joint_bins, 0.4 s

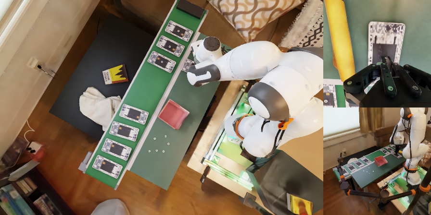R joints -10 15 -12 -152 14 166 -44, 373 -179 316, -1 0 -100, -13 99 0, 9. Camera 374 217 1407, 5 -8 -100, -85 -52 0

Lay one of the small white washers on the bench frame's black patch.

127 128 129 128 127 128 129 15
